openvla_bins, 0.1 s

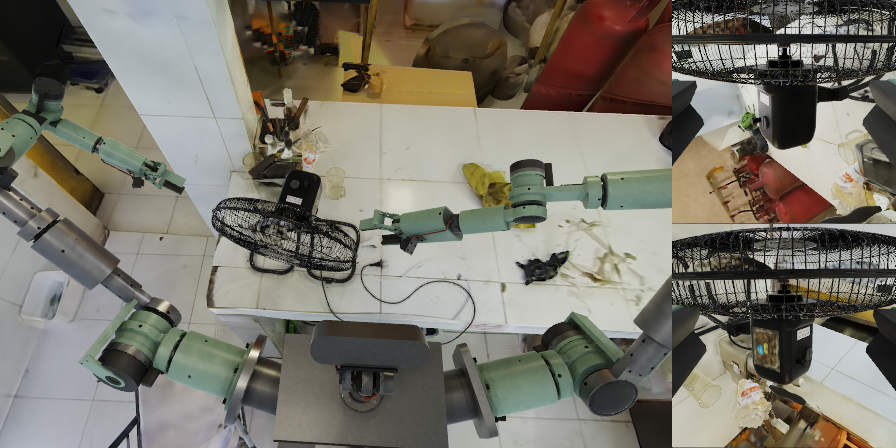R 82 21 882, -76 11 64, -62 -40 -68, 75. L -388 -93 986, 85 44 30, -39 14 91, 74. Camera 1235, 0 -48 -88

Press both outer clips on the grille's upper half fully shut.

done
